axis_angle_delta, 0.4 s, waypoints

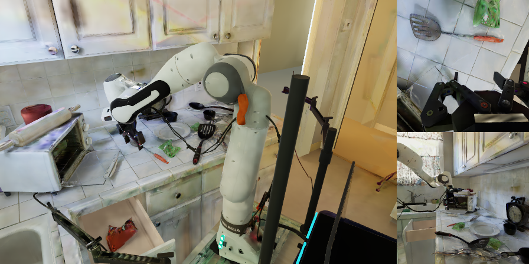R 523 32 107, 6 -21 -98, -100 -2 -6, 83. Camera -324 661 721, 54 -70 -47, -79 -61 0

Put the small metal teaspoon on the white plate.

position: 5.2 -20.5 -1.6; rotation: 0.11 -0.05 -0.99 59.1; gripper: 8.2
